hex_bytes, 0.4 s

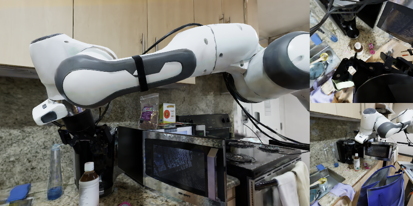R -201 135 508, 7 84 54, 99 -1 -12, 85. Camera 395, 0 -4 100, 100 1 0

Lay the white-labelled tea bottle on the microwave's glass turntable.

79278D8AD87485B758077
